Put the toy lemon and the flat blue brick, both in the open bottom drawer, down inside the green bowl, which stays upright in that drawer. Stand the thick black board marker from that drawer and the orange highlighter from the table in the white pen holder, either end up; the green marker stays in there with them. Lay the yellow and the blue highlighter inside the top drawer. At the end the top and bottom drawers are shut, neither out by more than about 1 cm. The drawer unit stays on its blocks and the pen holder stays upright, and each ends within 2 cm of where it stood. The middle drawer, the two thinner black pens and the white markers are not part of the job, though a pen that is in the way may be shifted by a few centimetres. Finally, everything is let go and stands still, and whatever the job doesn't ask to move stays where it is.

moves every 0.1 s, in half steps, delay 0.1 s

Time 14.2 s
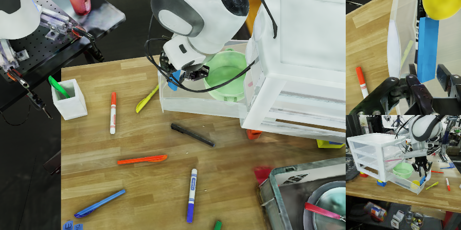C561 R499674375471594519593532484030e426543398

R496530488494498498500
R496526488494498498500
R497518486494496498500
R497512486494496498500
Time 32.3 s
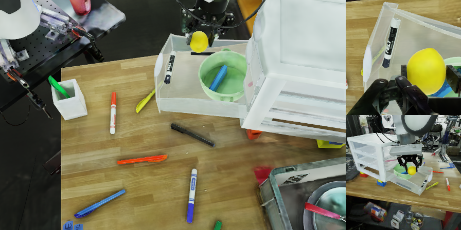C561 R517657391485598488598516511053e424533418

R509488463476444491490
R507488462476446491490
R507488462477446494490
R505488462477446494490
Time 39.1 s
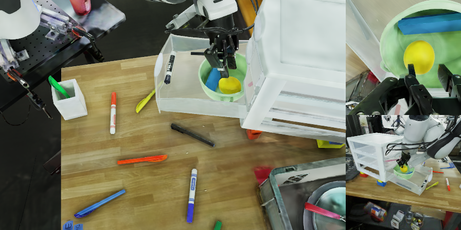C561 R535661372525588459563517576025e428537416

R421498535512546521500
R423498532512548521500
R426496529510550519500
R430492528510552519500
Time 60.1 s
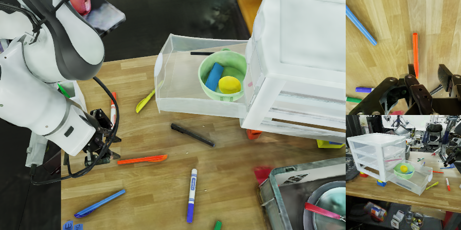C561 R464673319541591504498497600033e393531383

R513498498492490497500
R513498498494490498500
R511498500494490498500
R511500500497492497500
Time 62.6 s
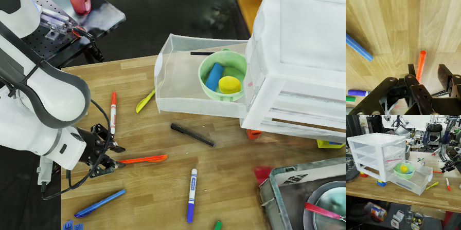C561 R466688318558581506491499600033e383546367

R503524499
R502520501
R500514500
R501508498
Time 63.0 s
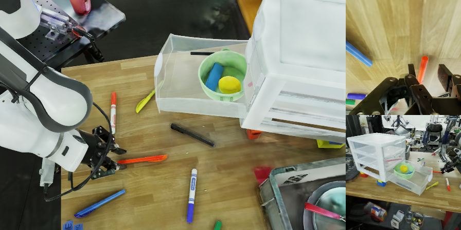C561 R466690318558581506491500600033e383548365

hold
R500502500500498500467
R499502502500498500467
R501502503500498500471
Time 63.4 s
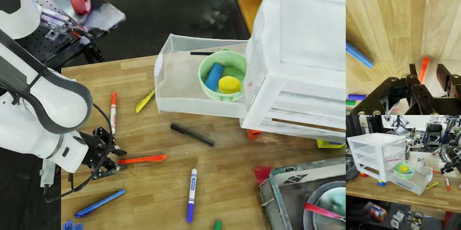C561 R466691318559581506491500600025e383548365

R501502503500498500480
R499502502500500500489
R499502502500500500491
R499502502500500500491
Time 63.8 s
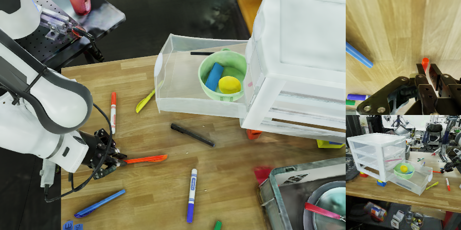C561 R466691318559581506490500600010e383547366

R499502502500500500491
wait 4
R497454503501500503491
R496408505
R473372522509504516491
R448348545515506529491
R444376550515504529491
R427388567516508538491
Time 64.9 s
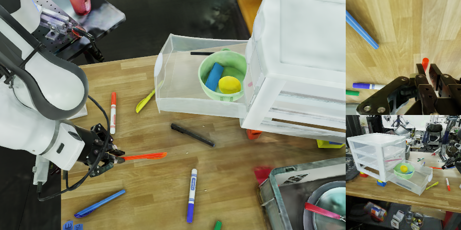C561 R465679317556583507492497600010e384539372

R414400580520510543491
R409414586523514553491
R411416589522516557491
R421422589520518558491
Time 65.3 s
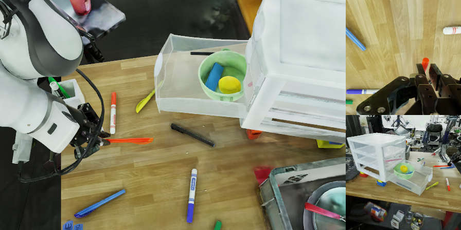C561 R456668325539591514495487599009e387527388

R430428588517518559491
R438436584515518559491
R442444579513518560491
R446448574510518561491
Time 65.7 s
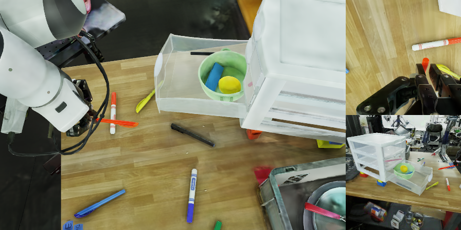C561 R449660336514597521505478597009e388521399

R448450568508520560491
R451444561506520560491
R453440553504520561491
R451432546504520561491
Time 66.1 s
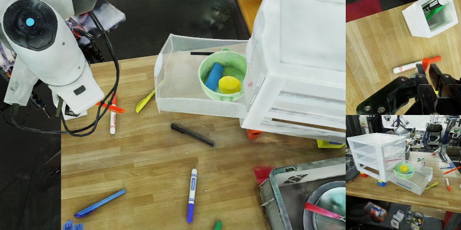C561 R444656348488596527516475596009e389519404

R453428543501520562491
R451422536501520562491
R452420532499518563491
R452416527499518563491
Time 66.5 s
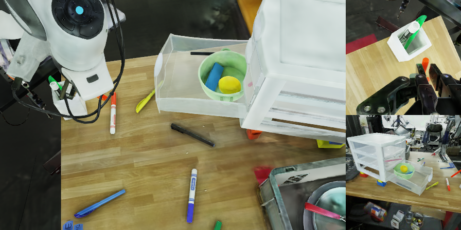C561 R438648356465588532528478593009e391519405

R453414525496518564491
R453412524496520564491
R454412522493520566491
R464440512492516552491
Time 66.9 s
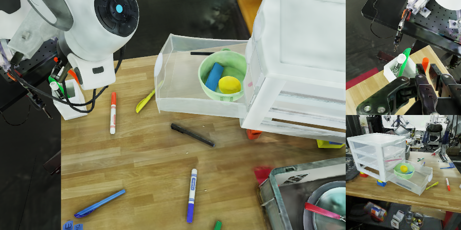C561 R431637362442572537540486590009e395521404

R475466504492512540491
R482486498492508529491
R482492496493508525491
R482492496491508524491
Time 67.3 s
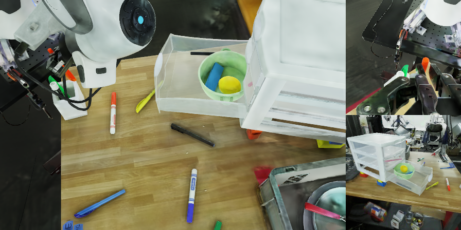C561 R429636364435565539544491589009e398523401

R482490496491508524491
R485484495491506520491
R488478493489504517491
R491474490491504514491
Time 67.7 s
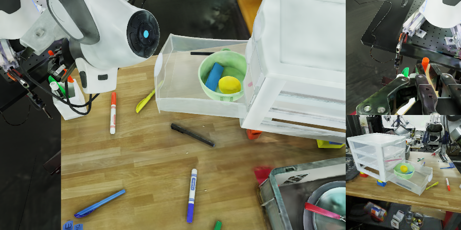C561 R428638365432562540546492589009e399525399

R491470490491504514491
R489470490491504514491
R488470492491504514491
R492476493492502510491
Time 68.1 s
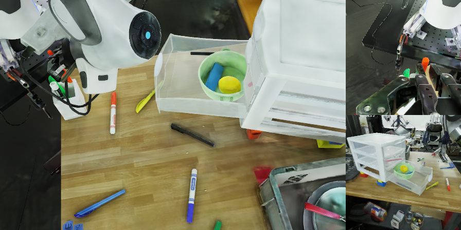C561 R428637364431560540546494588009e400525398

R495484496494502506491
R496492499
R496496499
R496498501
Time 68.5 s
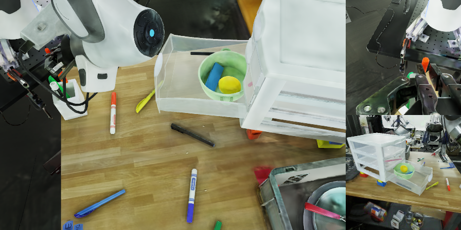C561 R427635364429559539548499588009e400525399

hold
hold
hold
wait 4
R499502504
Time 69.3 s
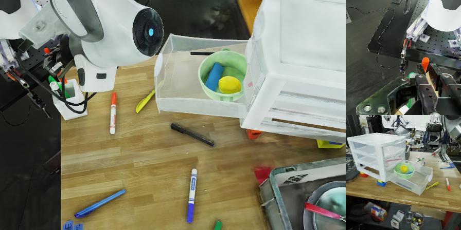C561 R427635363429559539548500588009e400525399

R499502504
R501514503499500502491
R506524502
R506534500499500504491
R510542497
R510548495
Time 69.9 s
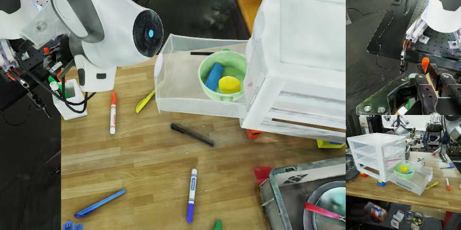C561 R427636364428558539547499588009e401525398

R511552493
R509558493
R508562495
R508566496
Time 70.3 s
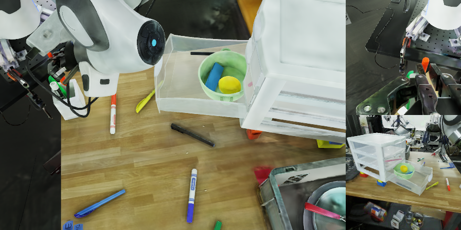C561 R427641365428557539547499588009e402527397

R508568496
R508568496
R508568496
R508568496
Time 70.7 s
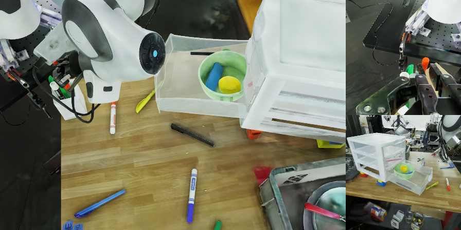C561 R427648365428557539547499588009e404529394

R506566496
R506560496
R506552496
R506540496
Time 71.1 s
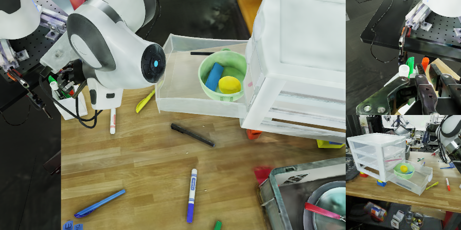C561 R427655366428557539547499588009e406532391

R506530494
R506522494
R506518494
R508518495496500499516
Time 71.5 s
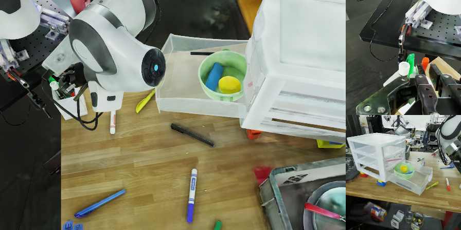C561 R427657366428557539547499588009e407533390

R508518495496500499516
R506516494496500501516
R504512495497500501507
R503508497
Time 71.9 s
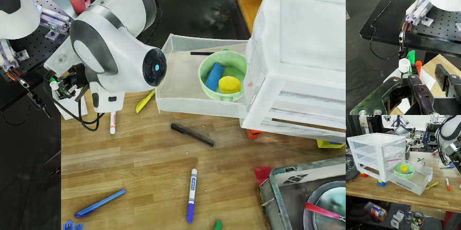C561 R427658365428558538547501588026e408533390

R503502497
R503500497
R504496495
R503496497
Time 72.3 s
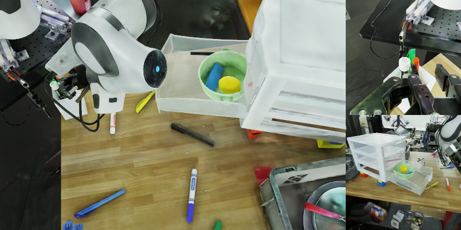C561 R427659365428558538547501588026e408534390

R503498499
hold
R508476496
R513452492
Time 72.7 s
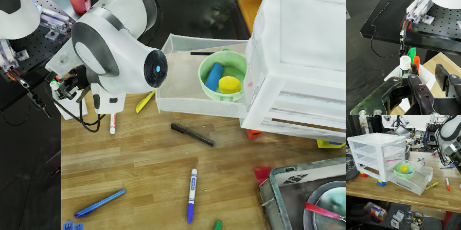C561 R428659365428559538547501588026e408534390

R529426498500506494500
R540408506498512487500
R546424527498524476500
R545448546497532467500
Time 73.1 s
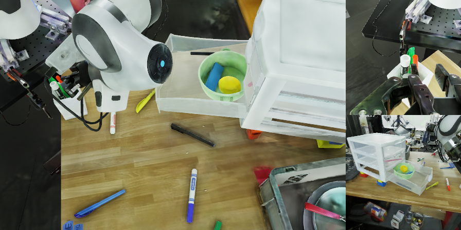C561 R434651363432562539551501586026e406531393

R539476557494538464500
R531500560493540461500
R524514562493544461500
R525518560493544461500
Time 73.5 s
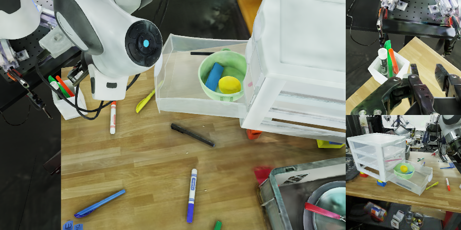C561 R442649368450573547563494577026e402526397

R525520556492546463500
R526520552491548465500
R527520548493550468500
R529522544494550468500
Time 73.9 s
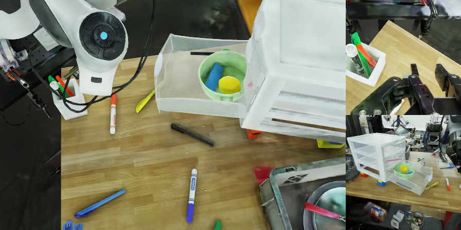C561 R448653374475581553576483563026e396522402

R528524540494550468500
R528526535494550468500
R526528533494548468500
R523528530494548470500
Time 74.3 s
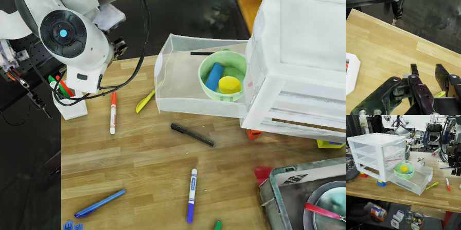C561 R456658378501584555586472542025e393520405

R521528529496548471500
R520526526495548473500
R515526524494548475500
R511526523492548476500
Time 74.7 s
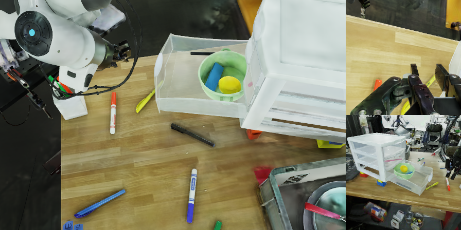C561 R464664382529581550589458517025e393519407

R507526522493550478500
R503528520492550480500
R500528517492550482500
R498530516493550485500
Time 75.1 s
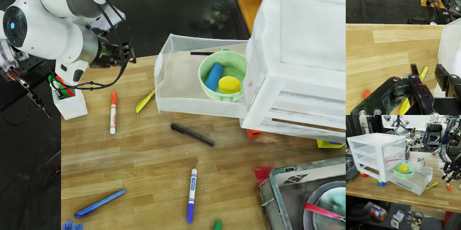C561 R468667385549577540585448497025e394519408

R503534516492550487500
R507538515494550487500
R511534510494536494500
R511528506496522499500
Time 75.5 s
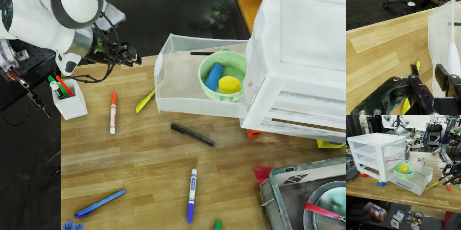C561 R473670387565572524576439476025e396520408

R509520499495512502500
R513514492495508502500
R512512491495506502500
R510512495496506505500
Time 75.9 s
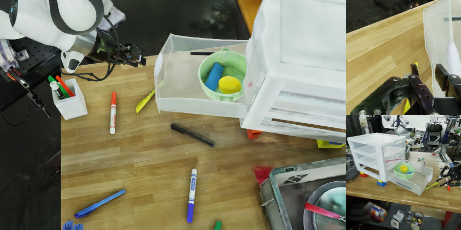C561 R476672387568570519572438470025e398521406

R508514496496506505500
R508514496496504505500
R503514497496504505500
R497514497494502504500
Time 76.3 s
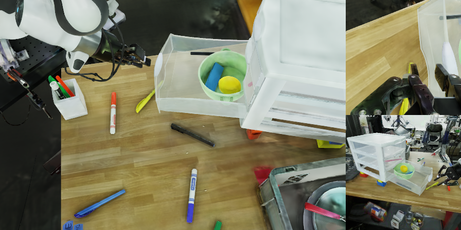C561 R480672387569570518571438468025e400522405

R490514498494502504500
R487512500496502505500
R485512499496502505500
R485510499496502505500
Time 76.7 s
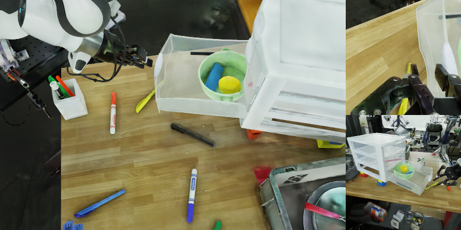C561 R480673387569570517571438468025e400522404

R487508500496500505500
R491506501
R494502500
hold
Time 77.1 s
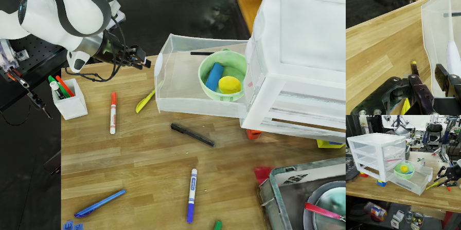C561 R479674387568572516573439469025e400523404

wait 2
R522498493
R545498488
R572494483
R592490482
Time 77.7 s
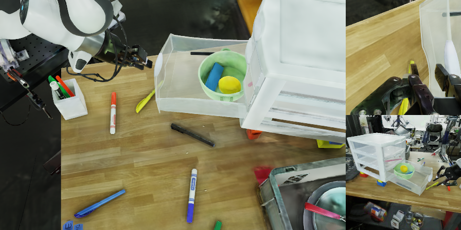C561 R481673386568572516573438470025e401523404

R574496488
R582490489
R588486487
R581486489
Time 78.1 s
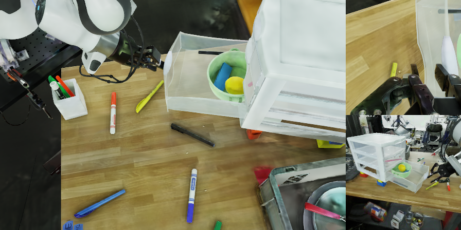C561 R492671383568572515572438470025e404525402

R592486486
R598488486
R588490487
R595494485
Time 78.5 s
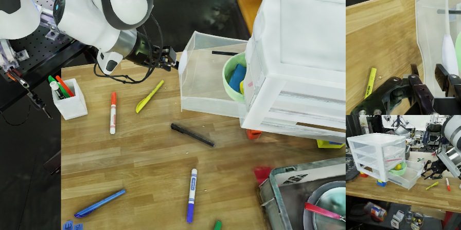C561 R501669382568572515572438470025e408527401

R600498483
R590498486
R597500484
R603500484
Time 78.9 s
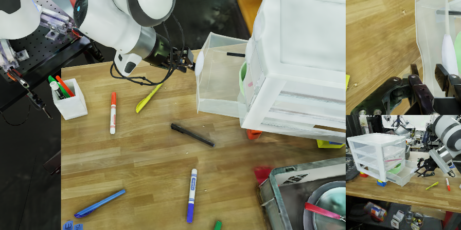C561 R513668380568572516573438470025e412531398

R592502486
R596502486
R594502487
R591502488
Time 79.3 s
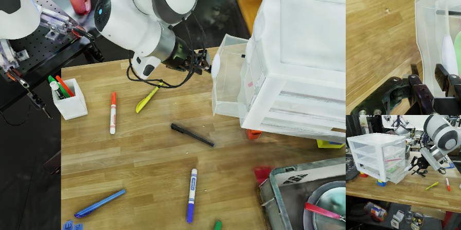C561 R525668378568572516573438470025e418537396

R570502493
R563502495
R554502496
R553500496
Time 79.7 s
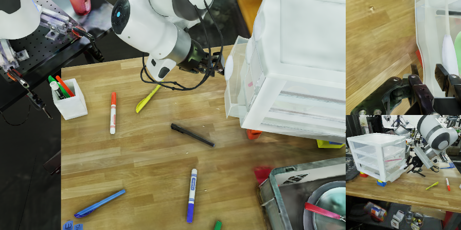C561 R532668376568572516573438470025e421540395

R550500497
R546500497
R543500498
R540500500
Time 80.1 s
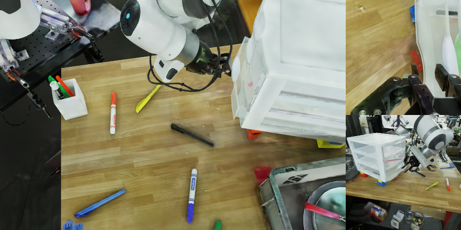C561 R537668376568572516572438470025e423542395

R539500499
R536500500
R530500500
R525500502
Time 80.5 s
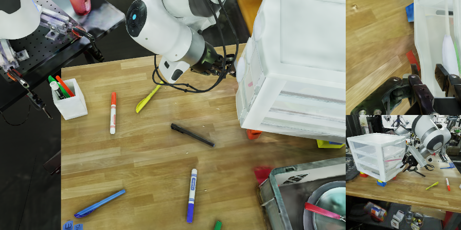C561 R540668375568572516572438469025e425544395

R520500503
R518498502
R518498502
R516498504
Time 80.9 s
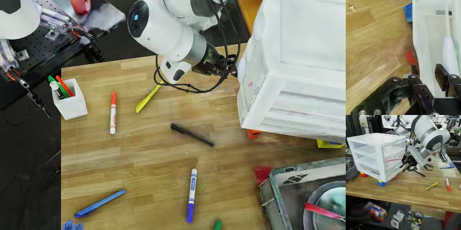C561 R541669375568572516572438469025e425544395

R516498504
R511498504
R509498503
R506498500
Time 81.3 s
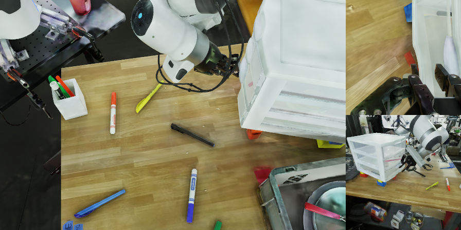C561 R542669375567573516573439469025e426545396

R506496500
R504496499
R504496499
R504496499
R503496499
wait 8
R468472506500498494505
R435448510498494489505
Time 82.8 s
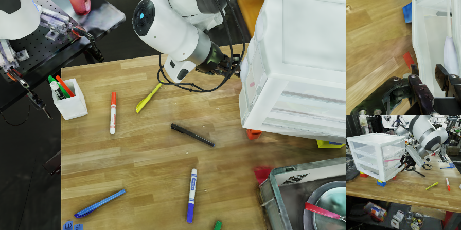C561 R543669375568572516573439469027e425544396

R432420507494488476500
R433398503489482466500
R437400505484478462500
R439410510482478462500
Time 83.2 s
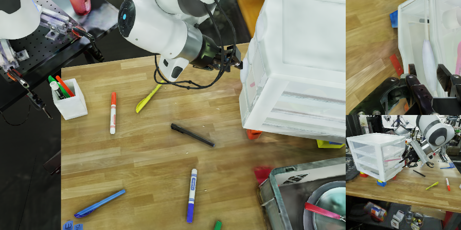C561 R541657374576562518564428473031e420539396

R440422519480480461500
R445430523481482459500
R444434525481484459500
R446436521481488457500
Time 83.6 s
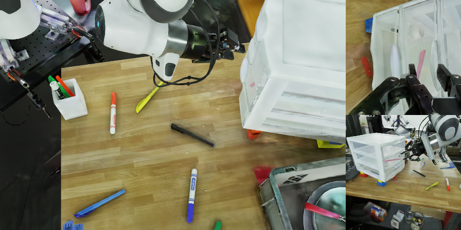C561 R539640374588541524545412486031e411531397

R446438521481492457500
R446440519481494457500
R448442520481498457500
R453444519481502457500
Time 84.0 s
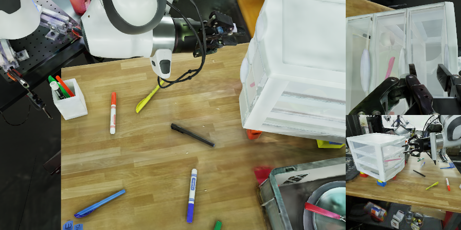C561 R538627376594519527521402494031e406528397

R467466514484504469500
R480490510487506483500
R489506507491506495500
R494514504492506497500
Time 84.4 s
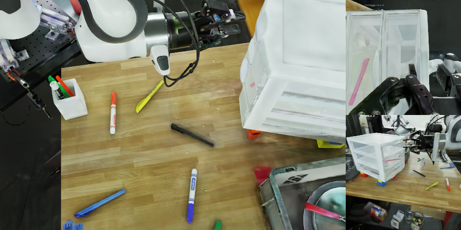C561 R537620376596506527507400498031e404527397

R499518504494506500500
R503518503496506501500
R508522503496504501500
R509524503496504501500
